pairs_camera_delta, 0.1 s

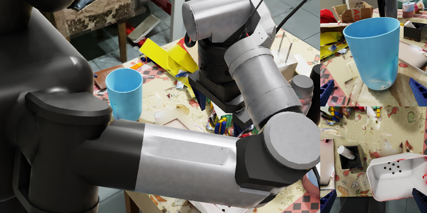R 130 31 868, 14 61 78, 60 57 -56, 103. L -197 -49 1138, 99 13 10, -4 79 -61, 103. Camera 875, 0 -70 -71

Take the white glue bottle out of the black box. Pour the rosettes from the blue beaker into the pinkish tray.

R: position x=-1 y=+0 z=+0 rotation rx=+0.0 ry=-0.1 rz=+0.2 | L: position x=+4 y=+6 z=+1 rotation rx=-1.7 ry=-0.1 rz=+2.2
